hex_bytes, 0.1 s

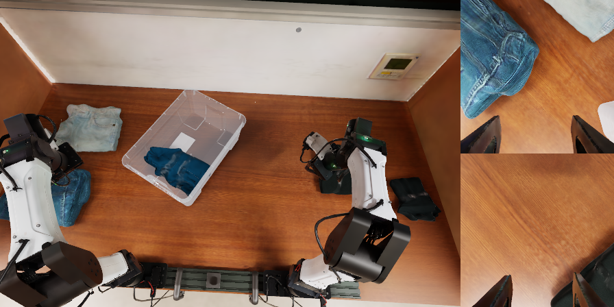R 280 736 335, -27 92 28, 72 0 70, 40. L -452 663 290, -27 91 30, 74 0 68, 50. Camera 893, 2 89 45, 100 -2 0

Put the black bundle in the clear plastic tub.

77588F7C97EC7F684B9068008008008008008007AA
